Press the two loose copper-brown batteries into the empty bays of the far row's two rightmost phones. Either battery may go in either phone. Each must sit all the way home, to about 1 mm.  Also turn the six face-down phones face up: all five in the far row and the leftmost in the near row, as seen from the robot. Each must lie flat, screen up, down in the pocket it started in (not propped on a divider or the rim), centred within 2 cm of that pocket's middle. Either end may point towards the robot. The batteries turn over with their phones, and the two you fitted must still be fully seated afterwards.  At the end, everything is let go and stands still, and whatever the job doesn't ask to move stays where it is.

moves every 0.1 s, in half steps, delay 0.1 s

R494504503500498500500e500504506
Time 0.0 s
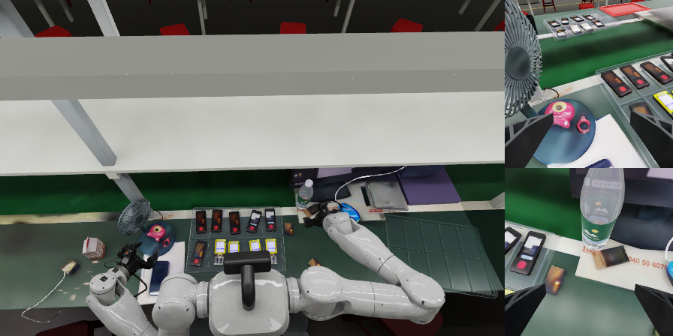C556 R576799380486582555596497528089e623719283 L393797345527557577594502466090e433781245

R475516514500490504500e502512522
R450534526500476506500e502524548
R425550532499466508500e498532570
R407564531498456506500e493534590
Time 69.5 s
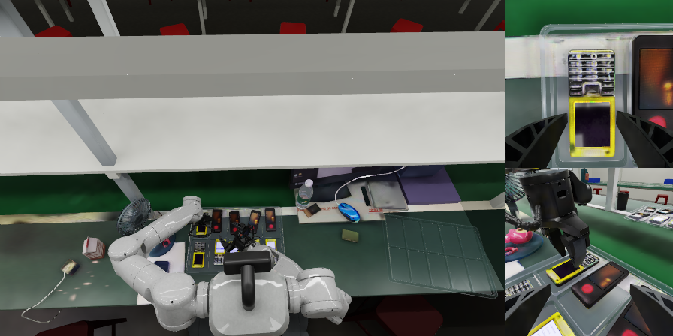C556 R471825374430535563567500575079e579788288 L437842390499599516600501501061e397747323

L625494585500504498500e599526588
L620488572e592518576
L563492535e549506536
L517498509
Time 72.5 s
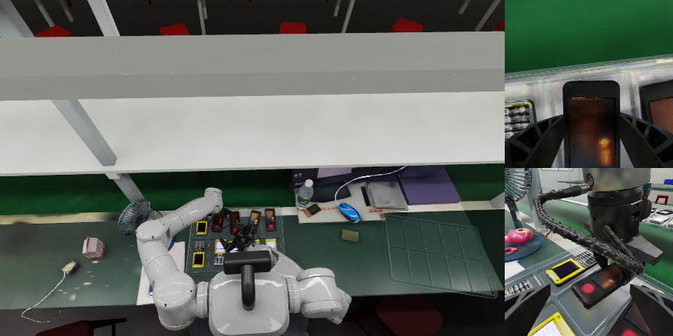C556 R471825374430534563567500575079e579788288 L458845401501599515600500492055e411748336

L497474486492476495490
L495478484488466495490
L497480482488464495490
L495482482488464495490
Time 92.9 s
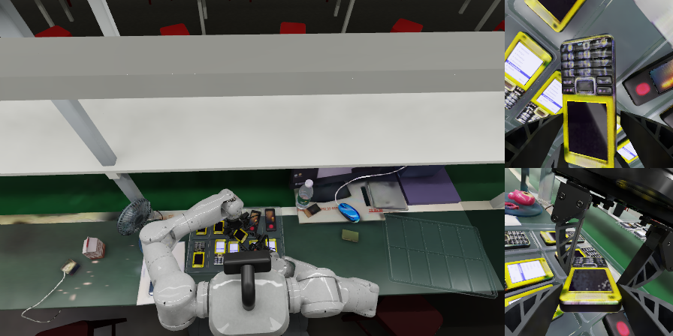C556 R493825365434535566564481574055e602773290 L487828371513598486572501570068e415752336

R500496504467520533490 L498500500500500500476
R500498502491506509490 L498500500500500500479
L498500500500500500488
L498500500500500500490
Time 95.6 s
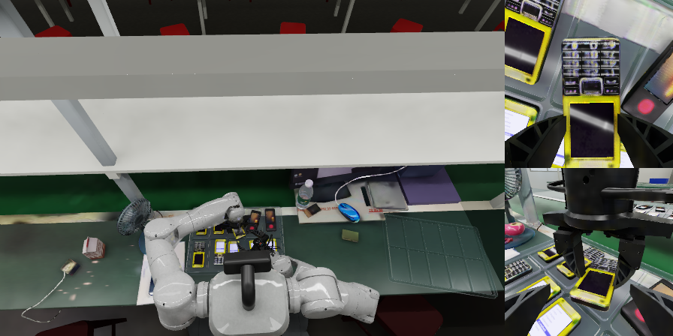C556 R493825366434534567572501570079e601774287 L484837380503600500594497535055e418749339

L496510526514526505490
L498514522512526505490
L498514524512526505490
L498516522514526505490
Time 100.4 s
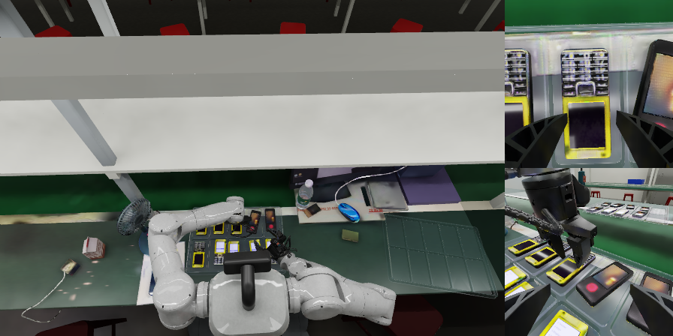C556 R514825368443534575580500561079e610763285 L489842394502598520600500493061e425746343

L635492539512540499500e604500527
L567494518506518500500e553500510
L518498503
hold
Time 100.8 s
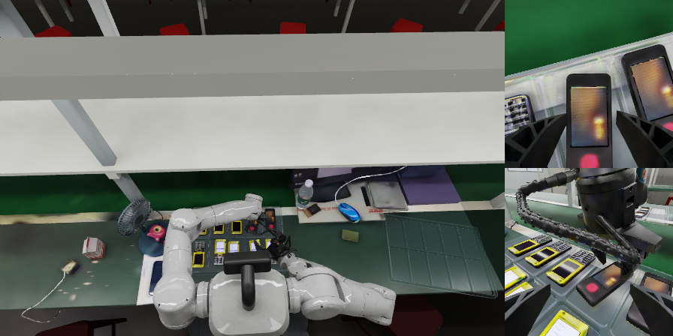C556 R514825368443534575580500561079e610763285 L506841399506597524597500476061e438747347

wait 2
L498512506
L495522512
L496518506
L500520498
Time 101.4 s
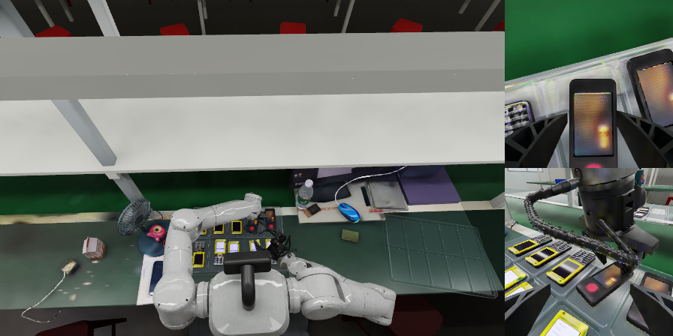C556 R514825368443534575580500561079e610763285 L505843401506597525597500477061e439747347

L502526496
L498526496
L500520496
L500510496500500500483
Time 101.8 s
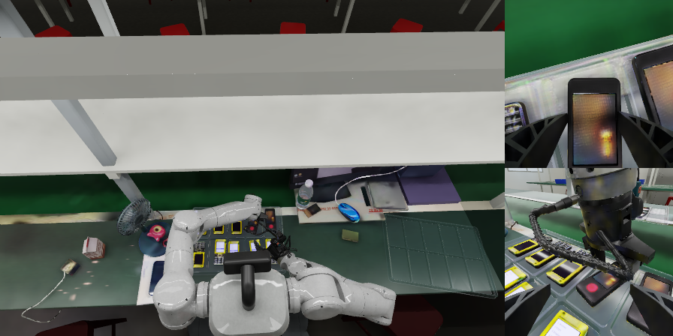C556 R514825368443534575580500561079e610763285 L505847401506597525597500477061e441749346

L500506496500500500483
L500504496500502502489
L500504496500502502489
L500504498500500500490
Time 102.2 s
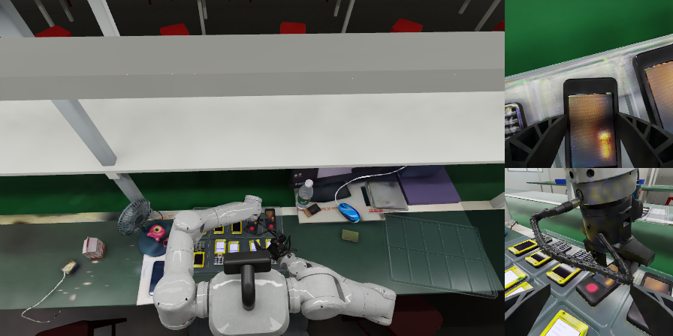C556 R514825368443534575580500561079e610763285 L506847401506597525597500476055e441749346

L498492496
L499480492
L499472490496496500490
L497470492496490500490
L499474488494480498490
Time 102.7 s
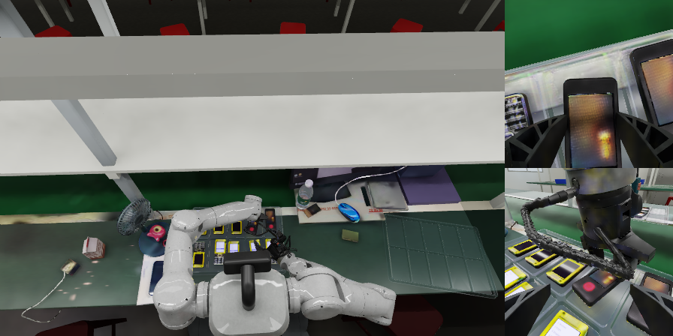C556 R514825368443534575580500561079e610763285 L505844398505597523598500480055e439748347

L499478484490472497490
L500480480488470497490
L500484478486470495490
L500486476486470495490
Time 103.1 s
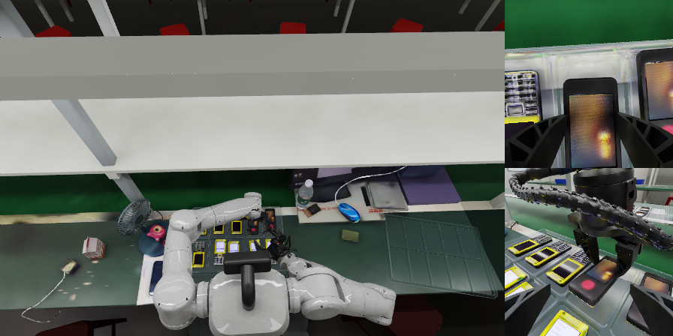C556 R514825368443534575580500561079e610763285 L504840394503599516600497501055e438748346

L498488478488470497490
L500488476488472497490
L500488476488472497490
L499492486492482497490
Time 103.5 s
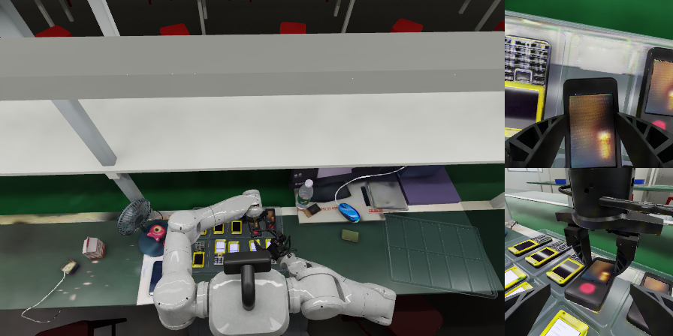C556 R514825368443534575580500561079e610763285 L504838390502600508597497523055e438749346

L501494486492484497490
L499492482490478497490e496490504
L501492484492482497490e496490504
L499488492496484500490
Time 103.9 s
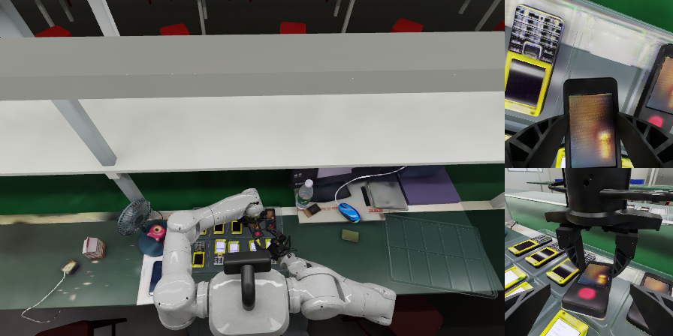C556 R514825368443534575580500561079e610763285 L504837386503600503594497535055e437749346

L499488488494482500490
L501490488492484497490
L501494490494488498490
L499490486492480497490
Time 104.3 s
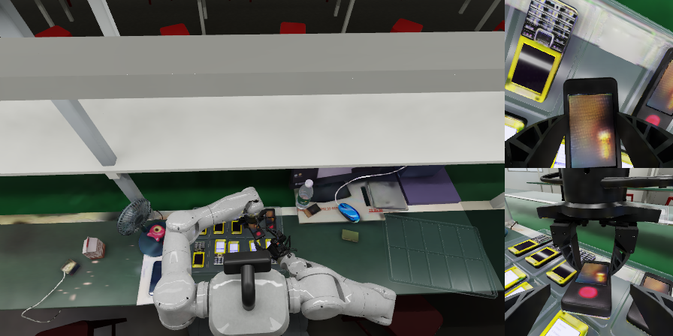C556 R514825368443534575580500561079e610763285 L503835385503600499589498546055e436749346

L500484478488472497490
L504480478490476497490
L505476482492484497490
L505484490496492498490
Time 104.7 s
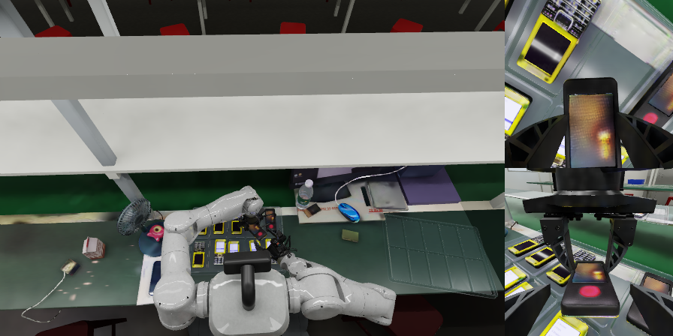C556 R514825368443534575580500561079e610763285 L504831380505600493580500560055e435749345

L502494498
hold
hold
hold
R500502500498496500479
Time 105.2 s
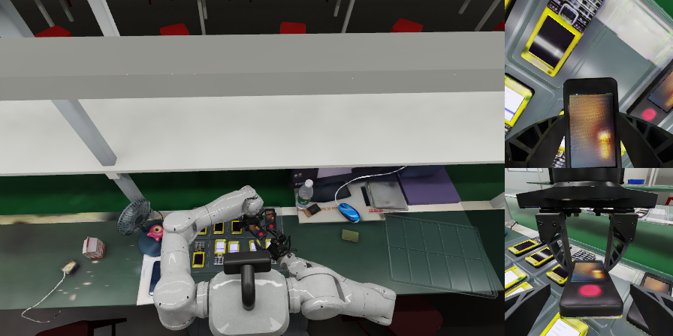C556 R514825368443534575580500561079e610762285 L504831380506600493579500561055e434749345

R500502500496494502479
R504500502498496502473
R502500500498498500483
R500502500498500500490
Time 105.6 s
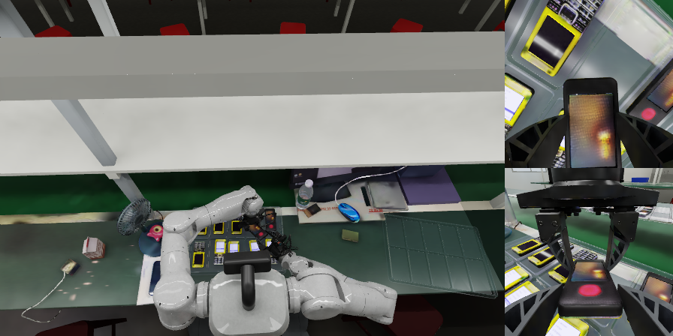C556 R514825368441535573578502563055e611762285 L504831380506600493579500561055e434749345

R500502500500500500490
R500502500500500500490
R498502500502498498490 L500500500500502500516
R498502498502498496490 L500500500500502500515
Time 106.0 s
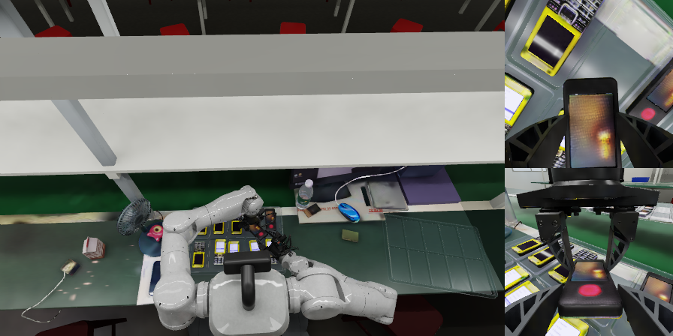C556 R514825368441535573578501563055e611761286 L504831380506600493580500561058e434749345

R498500498525486470490 L500500500500500500511
R498496500545474445490
R500498500558466431490
R500498500565462423490
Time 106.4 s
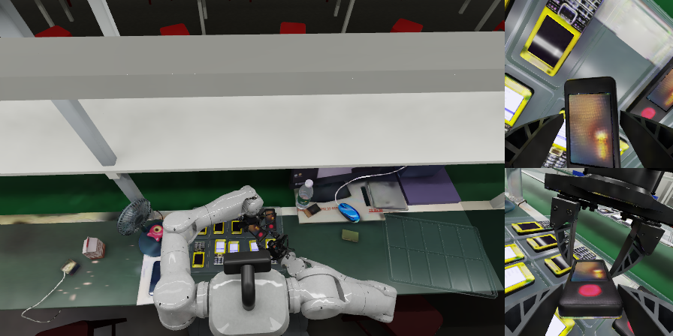C556 R514825368441535573560458568055e611761288 L504831380506600493580500561068e434749345

R502502500565462419490 L500502500498498502500
R502500500565462421490 Le506510497
R500500500565460421490 Le504510496
R500502500565462419490 L502504494
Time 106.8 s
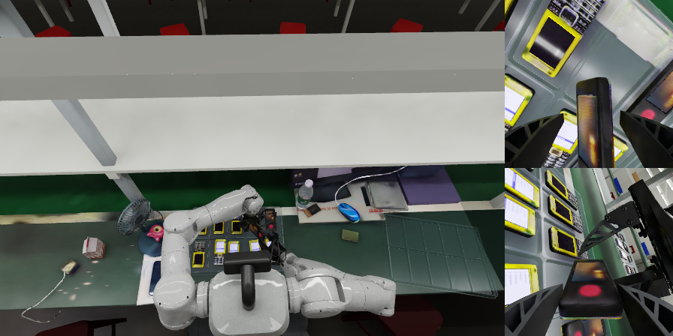C556 R514825368440535572501410544055e612760292 L504831380506600492579501561068e435750345

R502500500567462419490 L500504496
R500500498565462421490 L500504498498498502500
R504500500565462421490
R502500500565462421490
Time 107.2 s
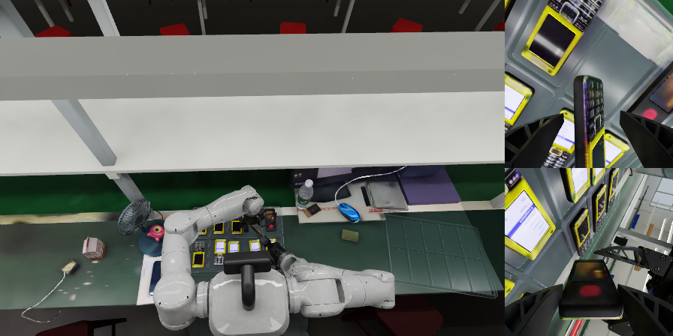C556 R514825368440535572442419491055e612758297 L504831380505600491579501562068e435750345

R504500502567462419490 L500502498
R500500500567462419490 L500502498498496502500
R502500500560464427490 L500502500498498502495
R502498500554468434490 L500500500500500500495
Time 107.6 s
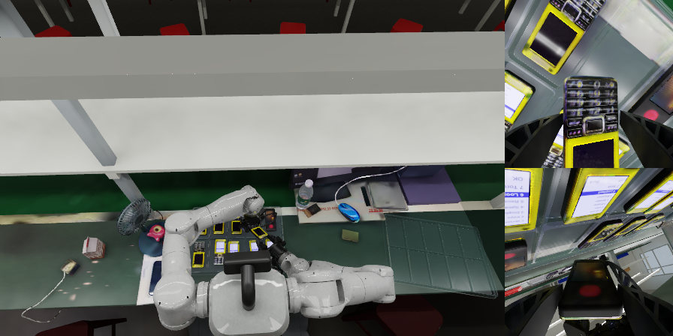C556 R514825368440535572420477445055e612757300 L504832380504599491578502563067e436750345

R504498502531482464490 L500500500500500500476
R502498502509496491490 L498500500500498500479
L498500502500498500488
L498500502500500500490
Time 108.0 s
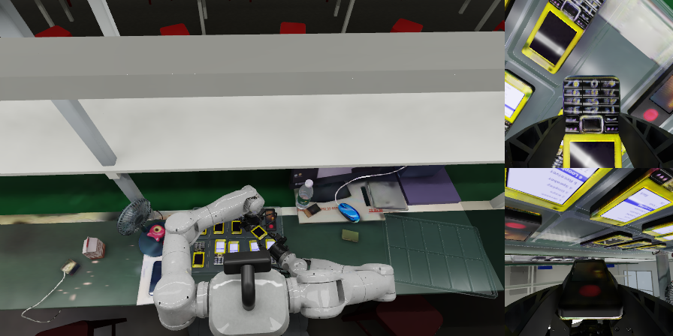C556 R514825368441535573422497438055e613756301 L504831380505599491578502562055e436751345

L498500502500500500490
L498500500500500500490
R500498498502498500526
R502498496500498500526
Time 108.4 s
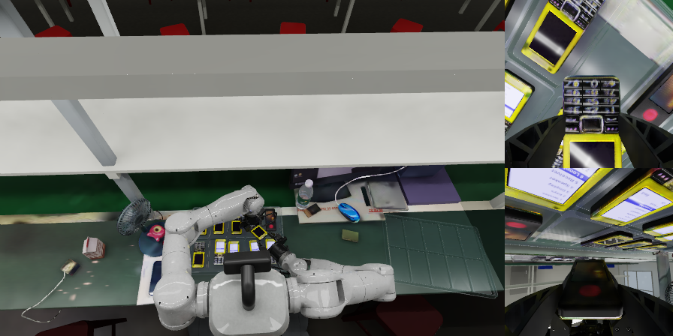C556 R514825368440534573422498437061e613756301 L504831380505599491578502563055e436751345

R502500498500500500519
hold
hold
hold
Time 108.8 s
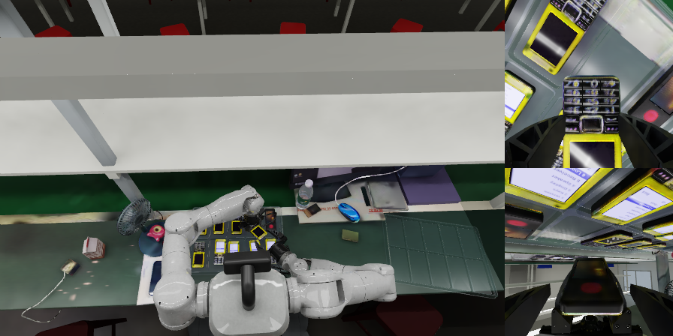C556 R514824368441534573422498437080e613756301 L504832380505599491578502563055e436751345

hold
L500510506502504500490
L497520512506510502490
L499522518510516503490
L502518520512522503490
L502514522512522505490
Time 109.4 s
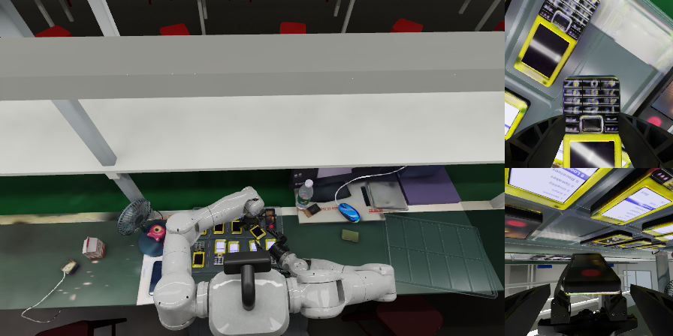C556 R514824368441534573422498437080e613756301 L503836383502600496584500554055e437751345

L502508524512522505490
L504506526512524503490
L504506526514524503490
L504508526514522505490
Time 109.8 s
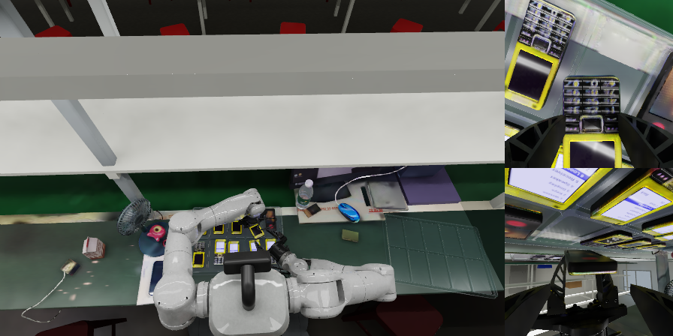C556 R514825368440534573422498437080e613756301 L503838388499600505592499539055e439750346

L504506524514522505490
L506506525514524503490e509478511
L504506524512524503490e509478511
L504506524512524505490
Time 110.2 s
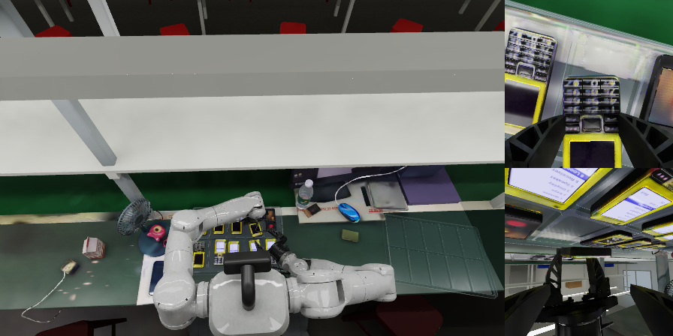C556 R514825368440534573422498437080e613756301 L504840392498599514597499523055e440748347

L506508527514524505490
L504510522514524505490
L504510520514522503490
L505514518510516503490
